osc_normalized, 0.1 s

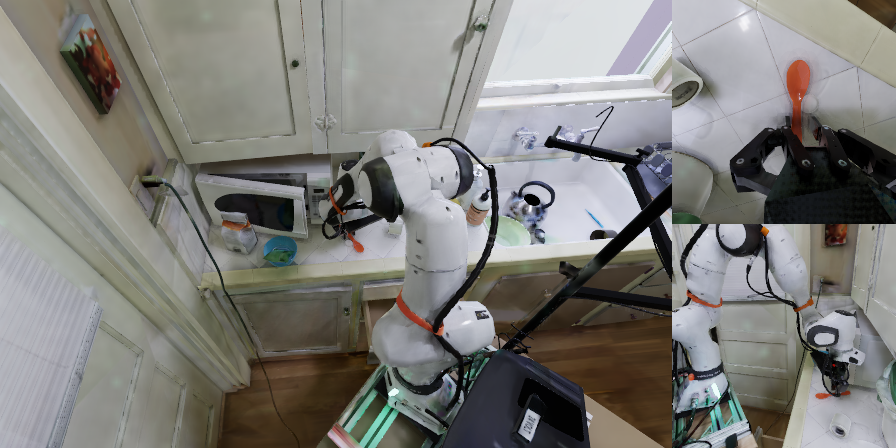R 455 -282 17, 0 0 -100, 35 94 0, 38. Camera -25 336 1051, 41 -47 -78, -75 -66 0

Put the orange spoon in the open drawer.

[0.001, -0.002, -0.004, 0.000, 0.000, 0.000, 0.14]
